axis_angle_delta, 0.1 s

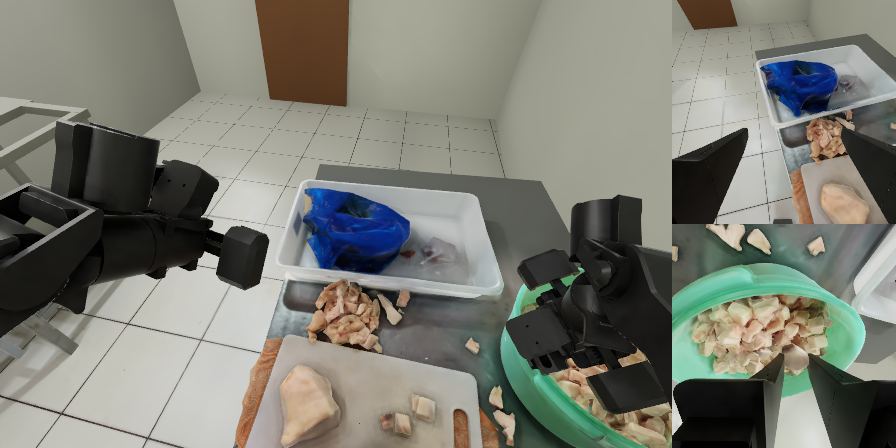R 461 -251 188, 39 -29 -87, 79 59 16, 19. L 354 223 293, 78 -2 -63, -1 -100 1, 86. Camera 143 -25 605, 65 28 -71, 40 -92 0

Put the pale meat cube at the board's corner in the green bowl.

right position: 2.4 -5.8 -1.5; rotation: -0.61 -0.30 0.73 1.7; gripper: 1.7
left position: 0.0 0.0 0.0
